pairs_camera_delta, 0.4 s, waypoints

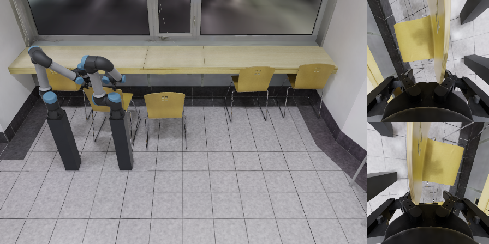R -721 -369 3154, 2 58 81, -6 -81 58, 85. L -998 -389 3172, 2 57 82, -24 80 -55, 85. Camera 1819, 0 -77 -64

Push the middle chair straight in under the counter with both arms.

R: position x=+4 y=-25 z=+28 rotation rx=-0.7 ry=+0.2 rz=+0.4 grip=-1 | L: position x=+5 y=-24 z=+27 rotation rx=-0.8 ry=+0.5 rz=+0.2 grip=-1
